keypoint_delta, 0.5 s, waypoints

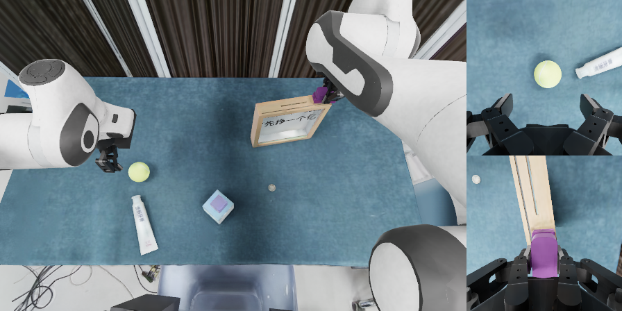R 271 593 444, -1 100 -1, -2 1 100, 28. L -306 652 283, -1 100 0, -3 0 -100, 85. Camera 835, 1 92 39, 100 -1 0

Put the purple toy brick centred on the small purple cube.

R500503498501501531502500475 L500500500500500496500500505
